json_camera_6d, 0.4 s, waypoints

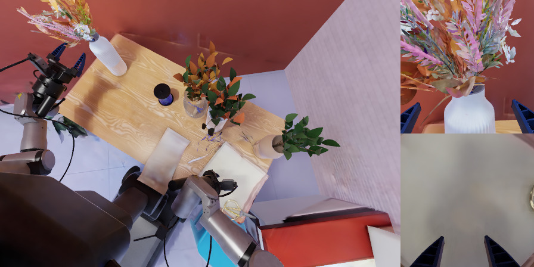R 84 231 751, 44 13 89, 11 97 -20, 43. L -543 -356 679, 52 -85 5, 85 51 -11, 95. Camera 850, 0 -20 -98
{"right": {"position": [0.084, 0.231, 0.751], "rotation": [0.891, -0.180, -0.416, 0.105, 0.975, -0.196], "gripper": 0.043}, "left": {"position": [-0.543, -0.356, 0.679], "rotation": [-0.063, -0.100, -0.993, 0.851, 0.514, -0.106], "gripper": 0.095}}

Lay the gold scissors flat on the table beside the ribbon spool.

{"right": {"position": [0.126, 0.356, 0.707], "rotation": [0.824, 0.172, -0.540, -0.319, 0.928, -0.191], "gripper": 0.043}, "left": {"position": [-0.543, -0.356, 0.679], "rotation": [-0.063, -0.102, -0.993, 0.851, 0.514, -0.106], "gripper": 0.096}}
